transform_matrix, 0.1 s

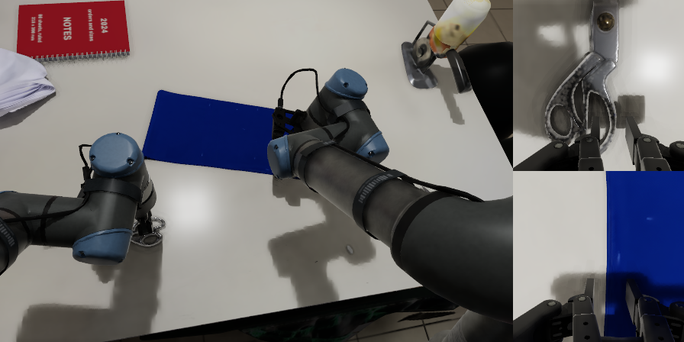R 524 -266 20, -12 30 -95, 94 -26 -21, 30. L 440 72 26, 0 0 -100, 99 13 0, 24. Camera 154 -30 851, 40 -19 -90, -17 -98 13
right matrix: 0.305 0.944 -0.125 0.524 0.919 -0.257 0.298 -0.266 0.249 -0.205 -0.946 0.020; gripper: 0.030
left matrix: -0.131 0.991 0.001 0.440 0.991 0.131 -0.004 0.072 -0.004 0.000 -1.000 0.026; gripper: 0.024

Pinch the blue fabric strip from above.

right matrix: 0.306 0.944 -0.126 0.524 0.919 -0.258 0.297 -0.267 0.248 -0.207 -0.947 0.023
left matrix: -0.132 0.991 -0.001 0.440 0.991 0.132 -0.004 0.072 -0.004 -0.002 -1.000 0.026
